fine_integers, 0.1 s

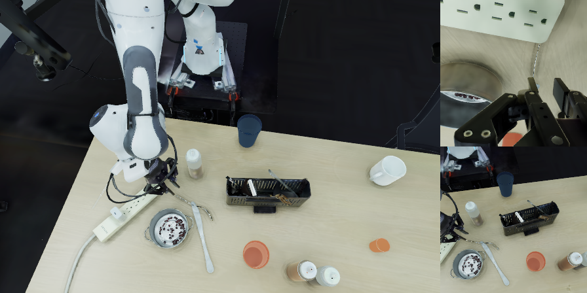R 556 -20 55, 21 45 -87, -90 44 0, 25. Camera 817 164 893, -46 -5 -89, -11 99 0
55558,-2041,5516,-14217,22685,3816,2510

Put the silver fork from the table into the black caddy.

57094,-508,1838,-14301,22662,3777,2620
